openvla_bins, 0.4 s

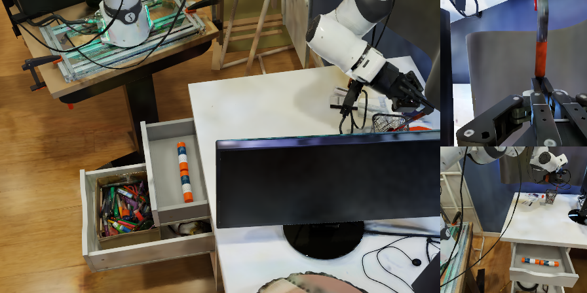R 505 -94 1239, 83 55 8, 43 -73 52, 6. Camera 1205, 0 -58 -81

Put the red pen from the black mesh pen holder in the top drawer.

43 134 139 157 126 165 1
